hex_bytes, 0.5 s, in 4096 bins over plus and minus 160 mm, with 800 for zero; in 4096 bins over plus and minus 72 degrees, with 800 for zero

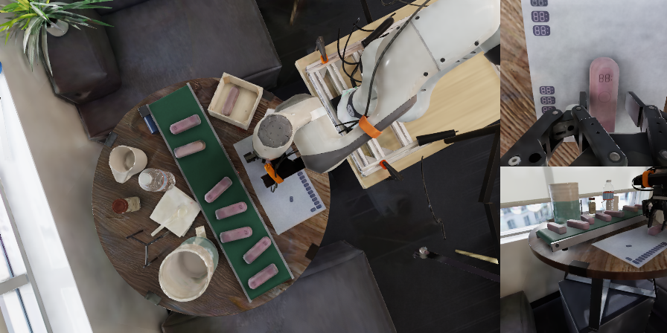R 46 937 119, -1 100 0, -88 -1 -47, 45. Camera 963, 0 100 8, 100 0 0

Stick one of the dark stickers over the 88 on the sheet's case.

8685CD7178008008007B3
